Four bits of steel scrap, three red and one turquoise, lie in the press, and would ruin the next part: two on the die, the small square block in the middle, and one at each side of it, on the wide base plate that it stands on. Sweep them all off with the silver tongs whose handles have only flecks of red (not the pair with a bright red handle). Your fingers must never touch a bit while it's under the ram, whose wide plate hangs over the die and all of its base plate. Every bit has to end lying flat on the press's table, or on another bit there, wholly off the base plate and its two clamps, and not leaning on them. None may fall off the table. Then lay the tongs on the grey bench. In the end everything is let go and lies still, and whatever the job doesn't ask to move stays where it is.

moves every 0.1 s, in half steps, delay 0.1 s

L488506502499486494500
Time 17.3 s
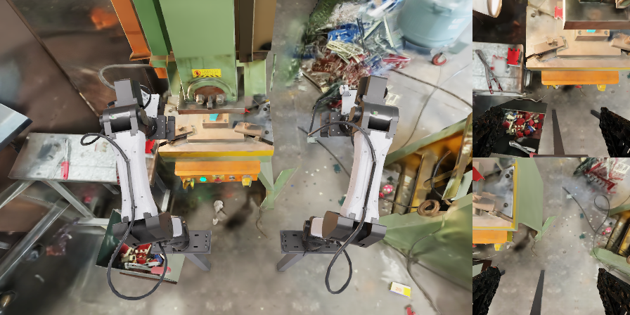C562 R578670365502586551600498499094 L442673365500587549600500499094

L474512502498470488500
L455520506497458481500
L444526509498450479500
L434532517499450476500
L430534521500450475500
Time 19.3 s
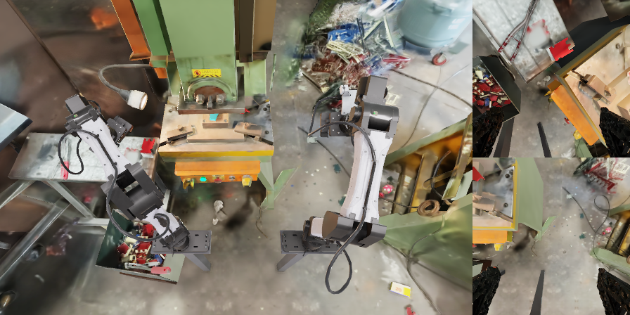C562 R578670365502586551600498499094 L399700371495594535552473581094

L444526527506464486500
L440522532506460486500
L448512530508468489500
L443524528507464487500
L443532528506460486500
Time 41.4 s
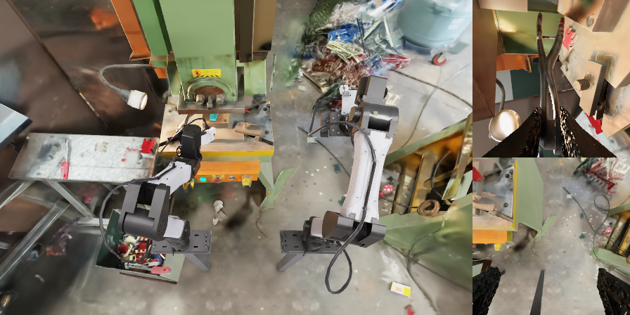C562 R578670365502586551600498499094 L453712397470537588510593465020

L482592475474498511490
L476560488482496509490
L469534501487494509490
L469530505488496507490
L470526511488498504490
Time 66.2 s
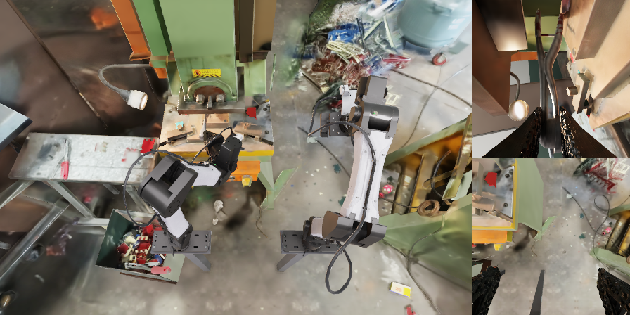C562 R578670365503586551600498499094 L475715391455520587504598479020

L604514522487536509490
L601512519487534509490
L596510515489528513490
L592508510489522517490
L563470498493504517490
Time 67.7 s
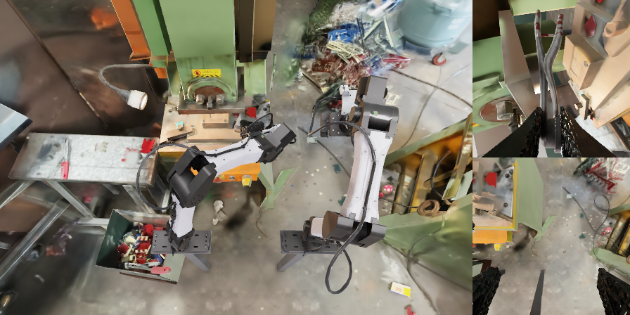C562 R578670365503586551600498499094 L508701392452531582498593463020

L464500474490482528490
L463498477493486529490
L470494482494490528490
L478494484496492527490
L479490486496494527490
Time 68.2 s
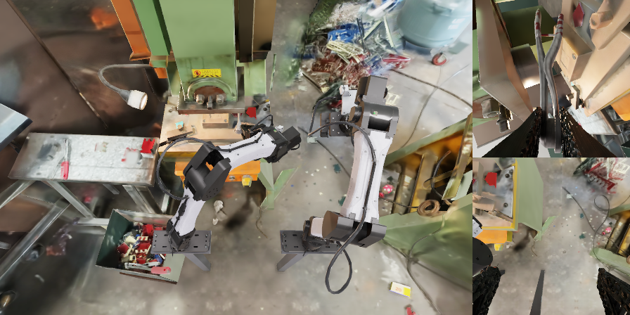C562 R578670365503586551600498499094 L507706390445533577499592460020

L478482489495496525490
L477476492495496525490
L477472492497498524490
L478474493495498525490
L476478493494500528490
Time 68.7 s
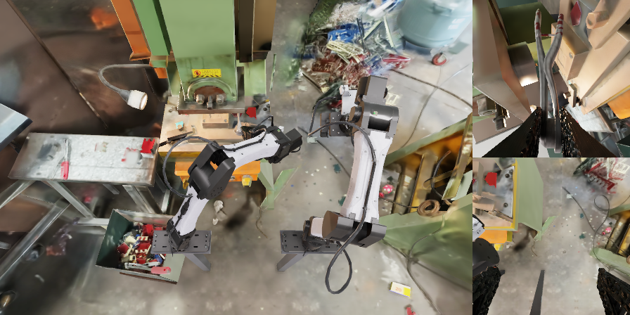C562 R578670365503586551600498499094 L507707389443533576501592460020

L477478492494500528490
L477478492495500525490
L480482492494500523490
L482488491494500519490
L485494492492500515490
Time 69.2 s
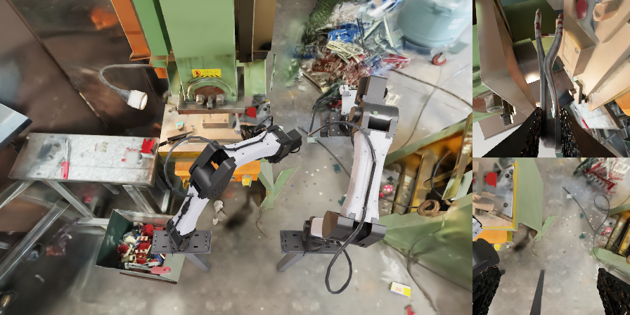C562 R578670365503586551600498499094 L506704389441529576494592461020

L487498493492500511490
L493500495495500507490
L495502498
hold
hold
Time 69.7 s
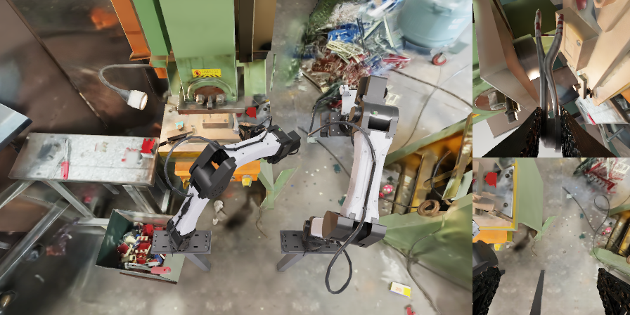C562 R578670365503586551600498499094 L505704388440528575490591459020

hold
L494526501489500501490
L487552505480500501490
L488546504479500500490
L489534506482502496490
L488524507487500493490
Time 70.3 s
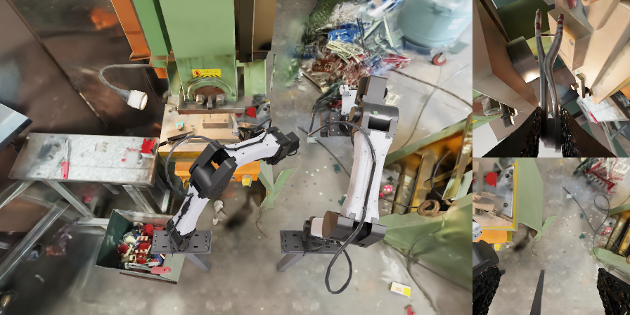C562 R578670365503586551600498499094 L504707389440530574486587453020

L482526505490500494490
L482548496484500495490
L484568491478500496490
L487560489478500496490
L512544498480502488490
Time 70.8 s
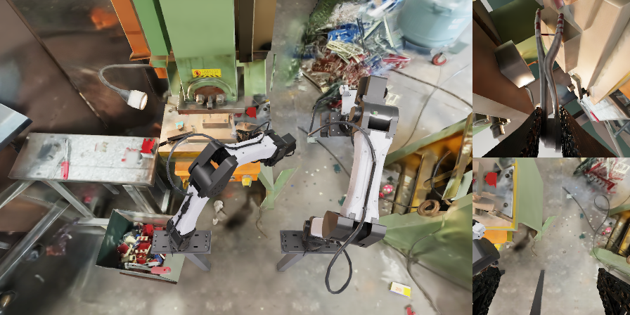C562 R578670365503586551600498499094 L502712389439529574483586452020

L534534505483506480490
L560532516483510480490
L582532527483516480490
L595528533487518484490
L603524531491522487490
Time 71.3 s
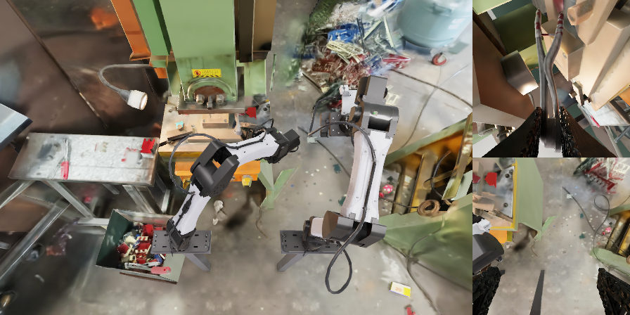C562 R578670365503586551600498499094 L509712394443532576483586451020

L597520525493522490490
L585506518499518489490
L573490518506516490490
L533470507515510485490
L499454498525504482490
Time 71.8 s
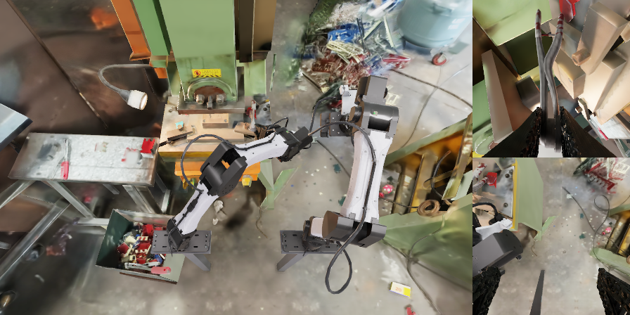C562 R578670365503586551600498499094 L521713397451532581478585453020

L462454484524504473490
L441440475524504460490
L449428482527506452490
L463430477526506446490
L469452467521508446490
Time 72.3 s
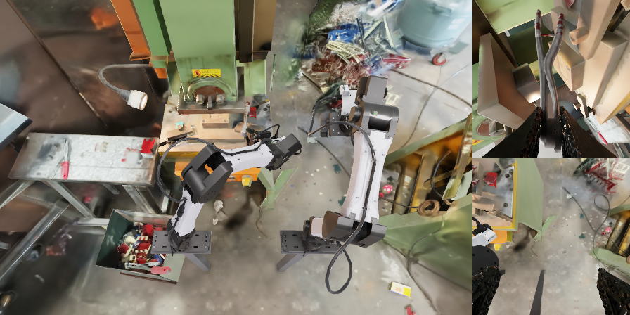C562 R578670365503586551600498499094 L510709389455529584484590461020

L465474451514510450490
L484482466510510459490
L486482465511508456490
L484486457510508451490
L468492440509510450490
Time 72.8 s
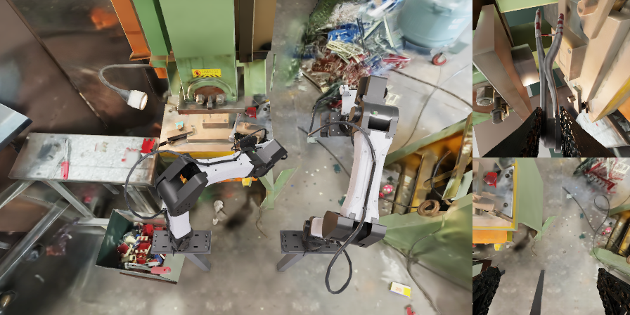C562 R578670365503586551600498499094 L499708380459531586494593464020

L484486457508508455490
L484490461508506455490
L480500458504506457490
L462514441499508460490
L473508453500506462490
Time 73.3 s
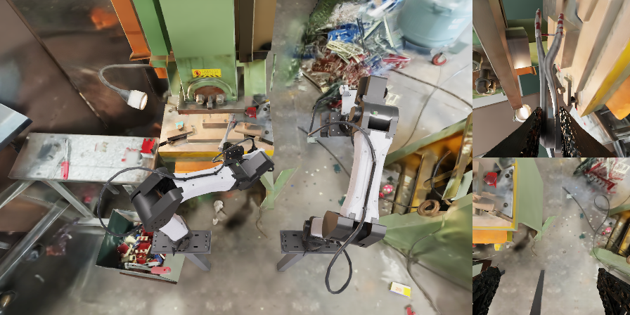C562 R578670365503586551600498499094 L490708370465534587506594465020

L466508461502502461490
L454516465501498459490
L441522461498496458490
L433514472501492454490
L426510485501488452490
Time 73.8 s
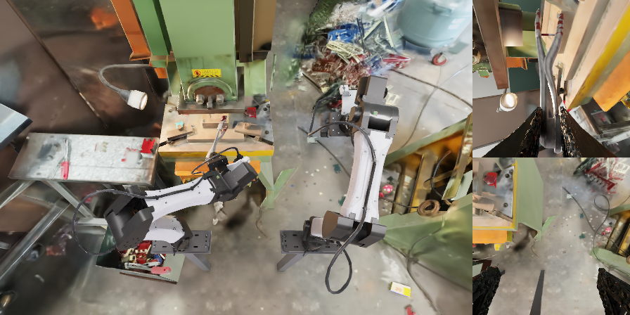C562 R578670365503586551600498499094 L478708362468538587521592467020

L447512494503492458490
L454506504503492460490
L456502515503492460490
L467498520505494463490
L472482528510496463490
